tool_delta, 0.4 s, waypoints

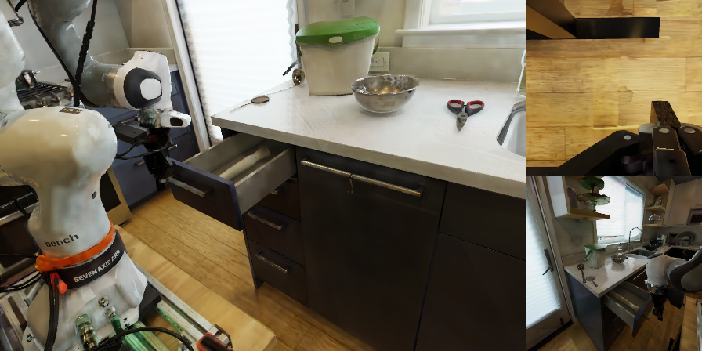R -345 435 747, -16 97 -20, -75 1 66, 0. Camera 374, -7 51 86, 99 13 0

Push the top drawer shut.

R445507505498498500500
